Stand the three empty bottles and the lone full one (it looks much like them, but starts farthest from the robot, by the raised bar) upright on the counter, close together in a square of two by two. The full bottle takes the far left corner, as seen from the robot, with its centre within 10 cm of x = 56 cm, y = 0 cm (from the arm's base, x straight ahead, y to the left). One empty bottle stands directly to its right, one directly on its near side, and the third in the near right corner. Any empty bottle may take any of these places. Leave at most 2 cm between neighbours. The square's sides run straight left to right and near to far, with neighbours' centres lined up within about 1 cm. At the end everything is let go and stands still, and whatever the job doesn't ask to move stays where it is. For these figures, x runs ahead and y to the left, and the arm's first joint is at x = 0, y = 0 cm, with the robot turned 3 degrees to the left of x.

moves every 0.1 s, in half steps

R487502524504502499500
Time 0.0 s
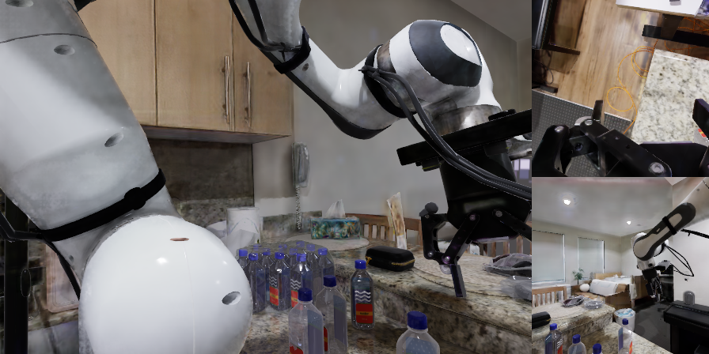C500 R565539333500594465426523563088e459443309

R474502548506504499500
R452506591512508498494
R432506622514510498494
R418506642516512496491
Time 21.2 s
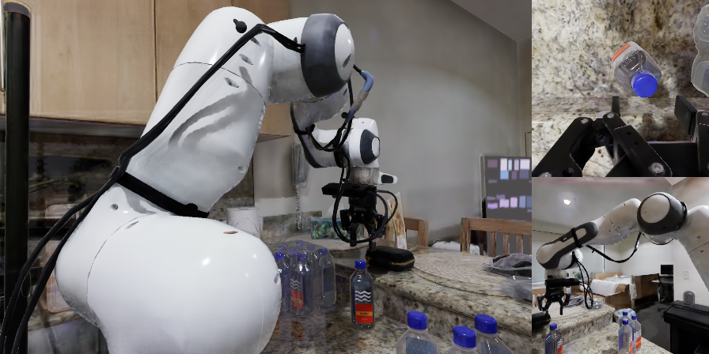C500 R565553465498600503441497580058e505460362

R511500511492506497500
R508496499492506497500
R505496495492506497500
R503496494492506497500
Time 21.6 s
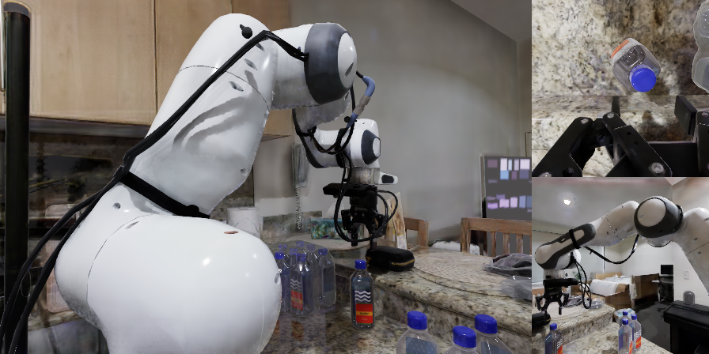C500 R566553466499600502442498581058e506462363

R502498498494504497500
hold
R496502503
hold
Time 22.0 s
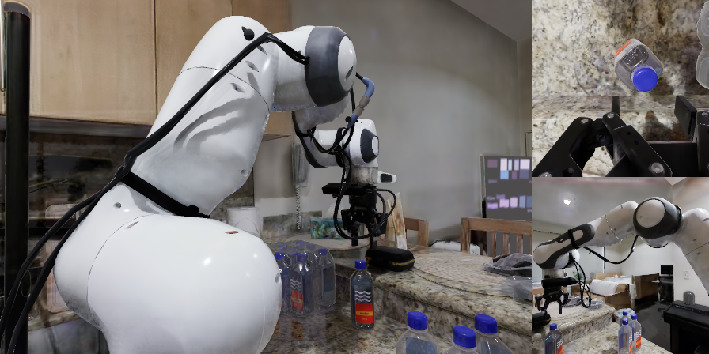C500 R566553466500600499443500582058e506463364

hold
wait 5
R491518495
R481536494
R481554494
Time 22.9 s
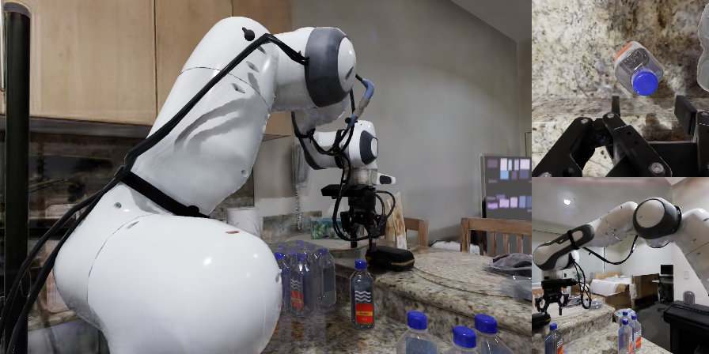C500 R565555465499600498443501582058e506463365

R486564500
R492560501
R496552503
R498534502504502497486
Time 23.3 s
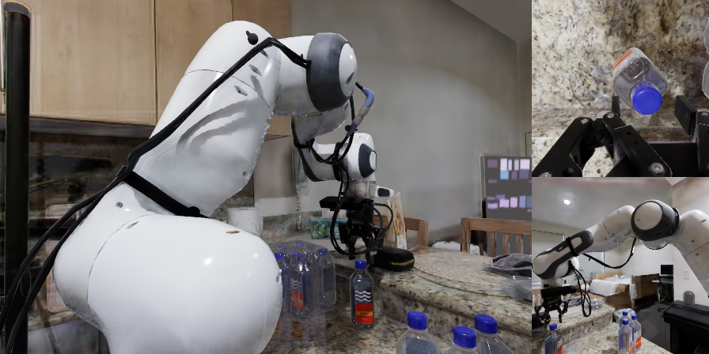C500 R564563465499600498442501582057e507464366

R500522502504502497486
R500510502504502497460
R500504502504500497460
R500502502504500497460
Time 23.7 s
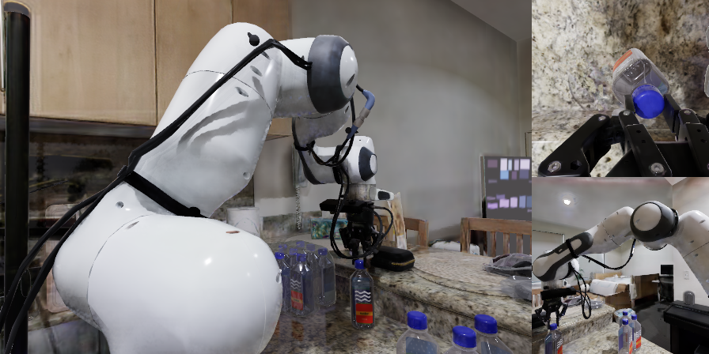C500 R564565465498600497443501582034e507465366

R500502502504500497466
R500492500504500497470
R500482500504500497470
R498460500504500497470
R498438500
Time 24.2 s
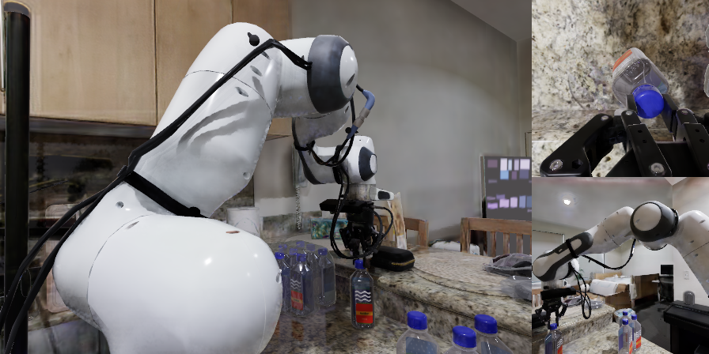C500 R564564465499600498443501582030e507464366

R498438500
R498444498
R496458497
R496468497
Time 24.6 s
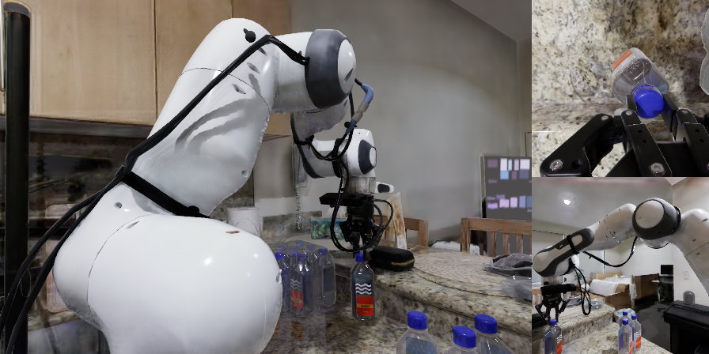C500 R564559466500600499443501582030e506463365

R496476497
R496484499
R496492501
hold
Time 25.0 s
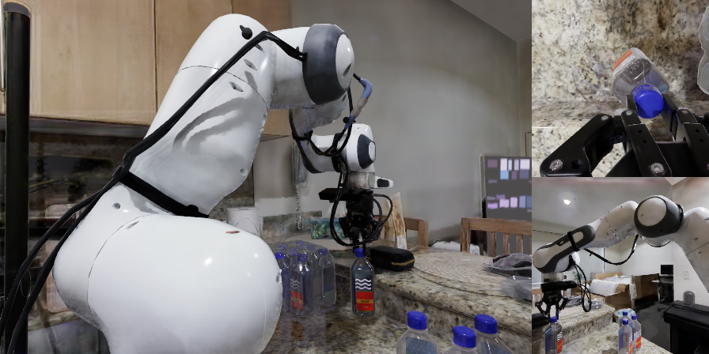C500 R564556465500600499443501582030e505462364

R498504502
R498504500
R498504500
R498504500
R498504500
R500504500
R500504500
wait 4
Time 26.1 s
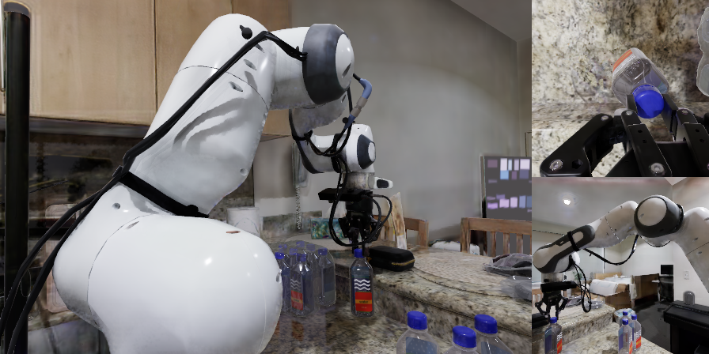C500 R564557465499600499443501582030e505462364

R506500473
R513500446
R519500401
R525494368
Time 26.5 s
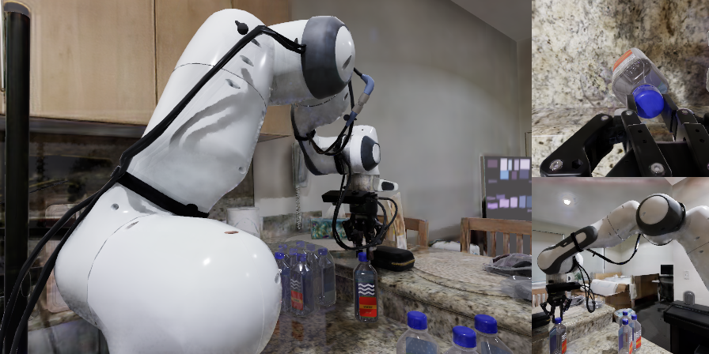C500 R565558461499600498444501583030e505461362

R524488344
R520486332
R514486331
R510486333
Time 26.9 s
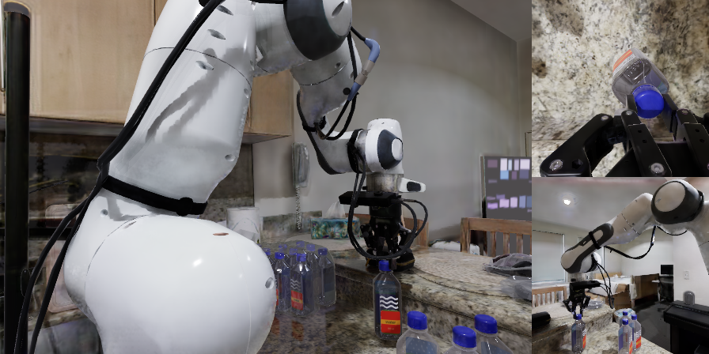C500 R571558439498600498444501583030e501453351

R508488335504496497490
R509490339504496497490
R511490341503496496490
R511492343505496495490
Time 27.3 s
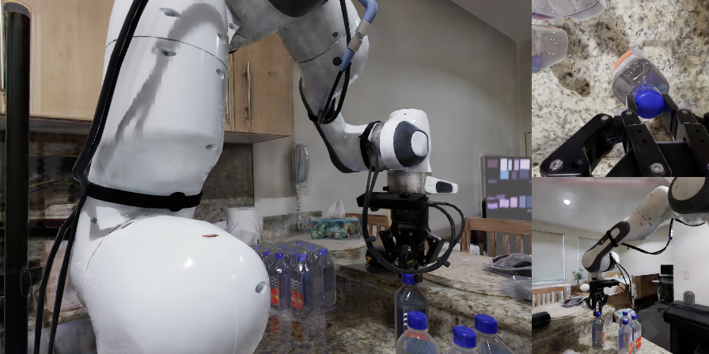C500 R575558411497600497444501583030e494446338

R512500359505496495490
R509510374505496495490
R505522413503496496490
R501530445503496496490
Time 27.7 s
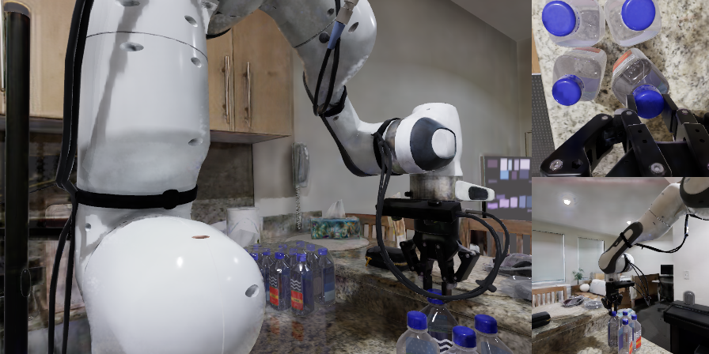C500 R577561393497600498445501583030e490444331

R497528476503494496490
R499524494503494496490
R502512502503496496490
R506504503503496496490
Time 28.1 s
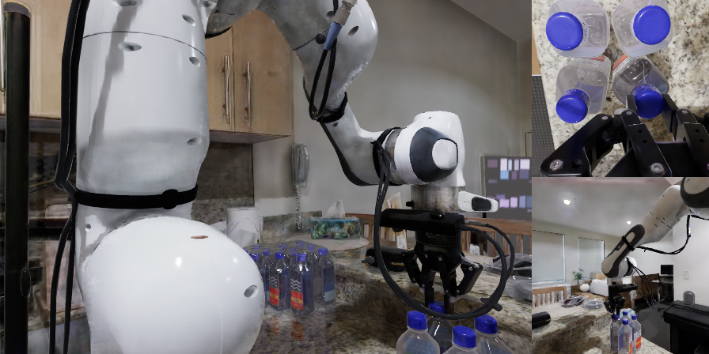C500 R576564390498600498445500583030e490443331

R506500503503496496490
R506500503503496496490
R506500503501496496490
R504500503
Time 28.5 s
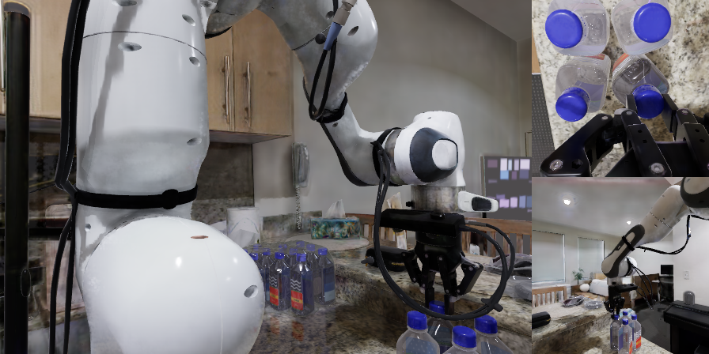C500 R577564391499600499444500583030e490443331

R504502501
hold
hold
hold
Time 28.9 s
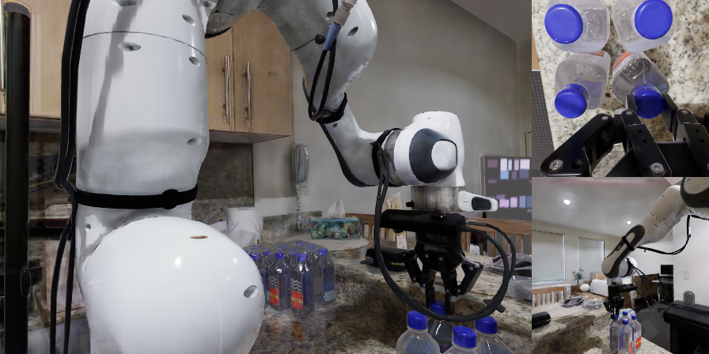C500 R577564391500600499443500582030e490443331

hold
hold
R500500498500500500528
R500500498500500500528
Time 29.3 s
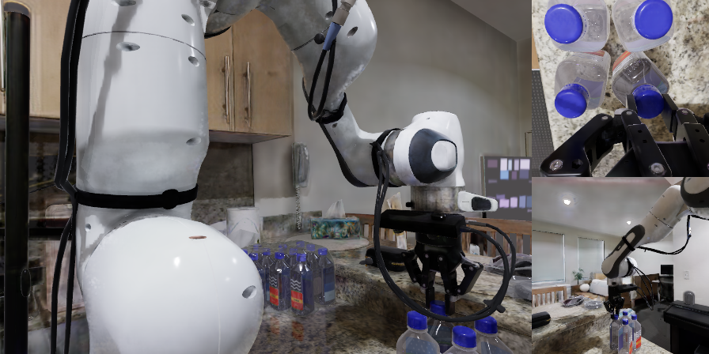C500 R577564391500600500443500582034e490443331

R500498498500500500528
R497498496500500502520
R497480496498500502510
R496460497
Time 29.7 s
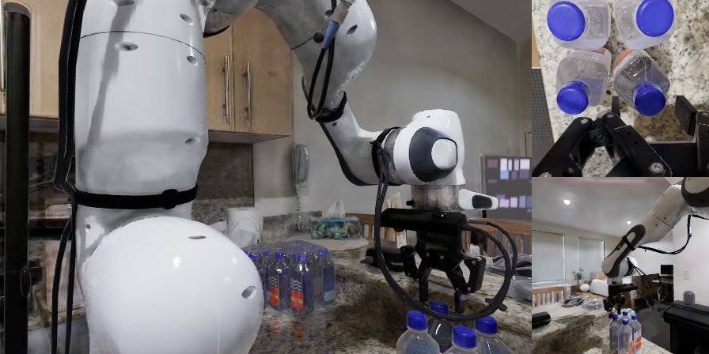C500 R578564391501600500443500582058e489443331

R491420495
R489386493
R482362488
R478354485
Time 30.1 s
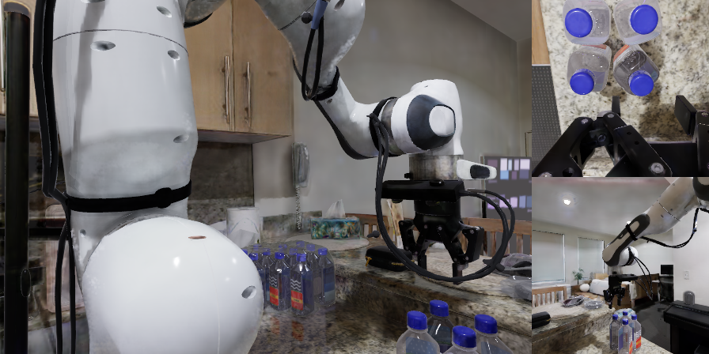C500 R577548391501600501443500582058e483442326

R476374483
R478398483
R484440486
R491474491495500505500
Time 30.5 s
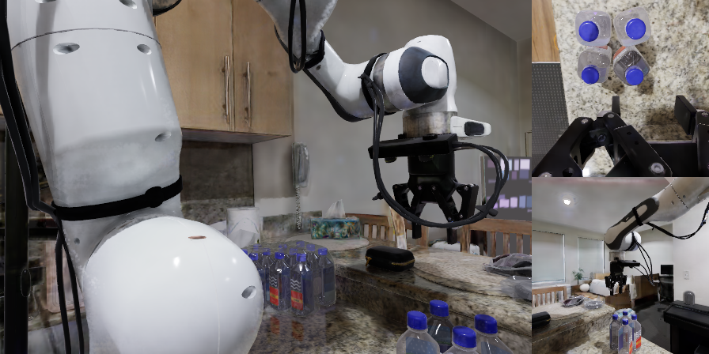C500 R574532389502600502443500582058e476441321

R495496495495500505500
R497504496495500507500
R499504496495500507500
R499504496495500507500
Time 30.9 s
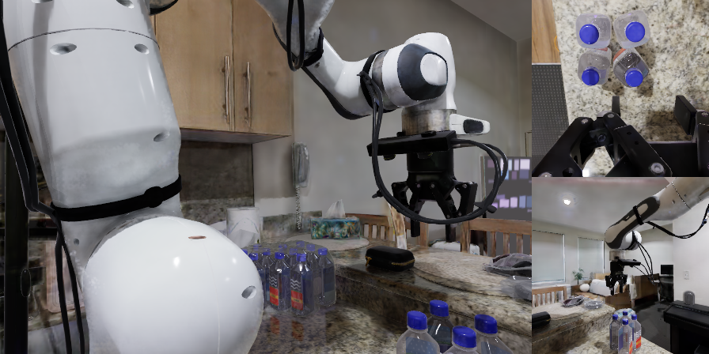C500 R573532389501600501443500582058e475441321

R502502498497500504500
R506502501
R506500501
R504500501
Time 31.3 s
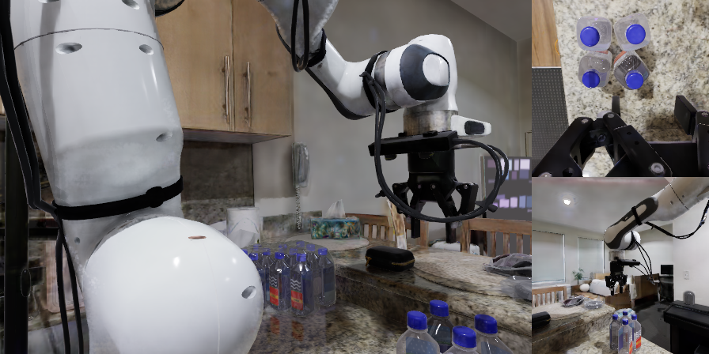C500 R574532389500600500443500582058e476441321

hold
hold
hold
hold
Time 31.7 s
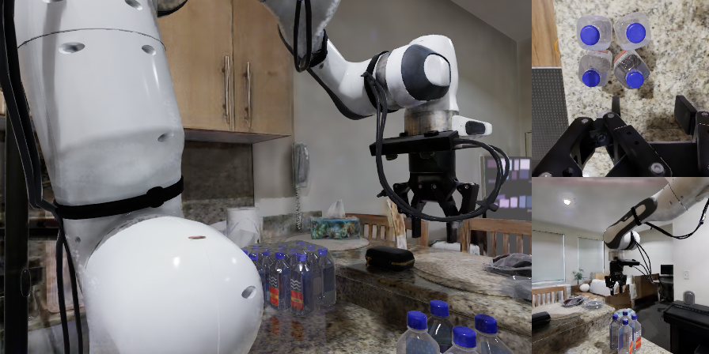C500 R574532389499600499443500582058e477441322

hold
hold
hold
hold
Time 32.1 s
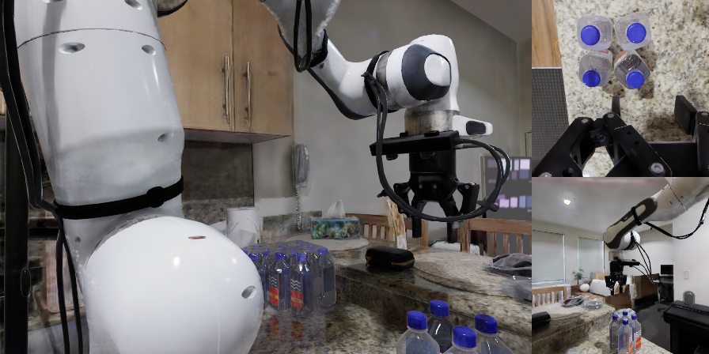C500 R574532389499600499443500582058e477441322

hold
hold
hold
hold
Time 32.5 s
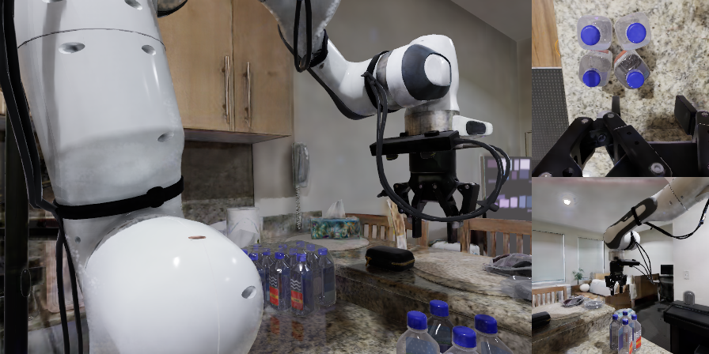C500 R574532389499600499443500582058e477441322

hold
hold
hold
hold
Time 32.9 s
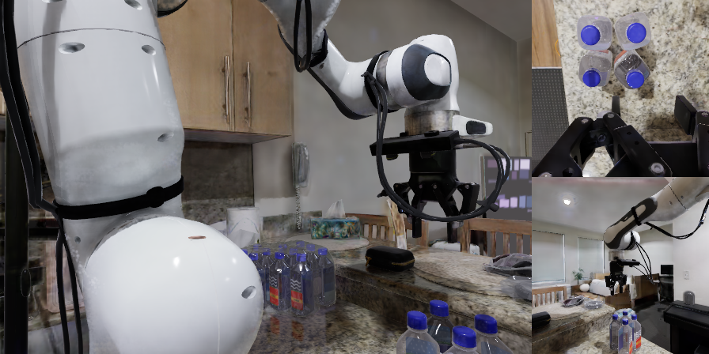C500 R574532389499600499443500582058e477441322

done
